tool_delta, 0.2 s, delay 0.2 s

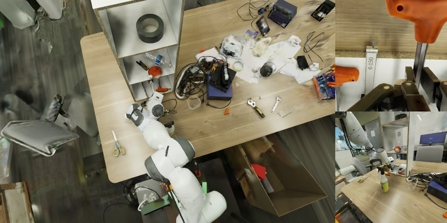R -112 1345 466, -20 86 47, -93 -3 -36, 11. Camera 1427, 2 96 27, 100 -2 0

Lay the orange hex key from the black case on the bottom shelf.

R446490546502492496489
